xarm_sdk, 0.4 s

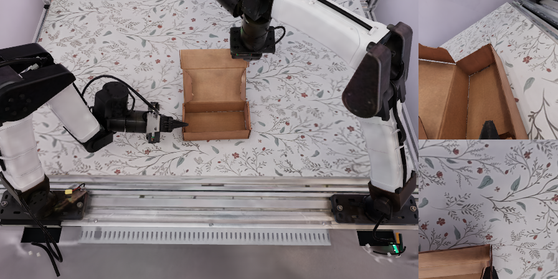R 357 -94 150, 26 -4 -96, 1 -100 5, 0. L 204 72 64, 8 -96 -25, -87 5 -50, 0. Camera -179 13 750, 45 -1 -90, 1 -100 2
right.set_servo_cartesian([356.8, -94.3, 150.0, 177.2, -15.0, 1.3])
right.set_gripper_position(2)
left.set_servo_cartesian([204.4, 72.0, 64.1, -116.9, -56.2, -152.2])
left.set_gripper_position(0)

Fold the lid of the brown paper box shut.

right.set_servo_cartesian([321.5, -93.0, 168.1, 178.3, -28.5, 3.0])
right.set_gripper_position(0)
left.set_servo_cartesian([202.5, 73.8, 62.1, -117.3, -56.4, -152.3])
